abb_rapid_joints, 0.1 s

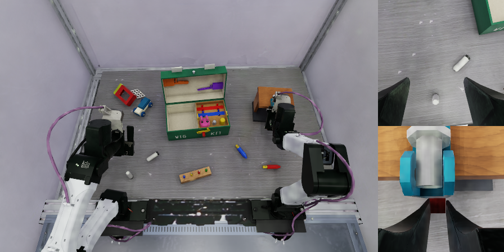R joints -1 86 33 20 4 2, 381 -327 67, 83 -9 -55, -11 -99 0, 20. L joints -11 37 49 -50 -4 -3, 207 275 212, 76 -7 -64, -9 -100 -1, 71. Camera -159 17 955, 50 2 -87, 0 -100 -2
T_ROB_R: MoveAbsJ [-1.4,86.0,33.0,19.7,3.8,2.0], vmax, fine, tool0;
T_ROB_R: g_MoveTo 19.9;
T_ROB_L: MoveAbsJ [-10.8,37.3,48.6,-50.2,-4.1,-3.5], vmax, fine, tool0;
T_ROB_L: g_MoveTo 71.0;

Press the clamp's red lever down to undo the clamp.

T_ROB_R: MoveAbsJ [-1.2,88.6,30.7,27.6,4.5,2.0], vmax, fine, tool0;
T_ROB_R: g_MoveTo 8.2;
T_ROB_L: g_MoveTo 70.5;
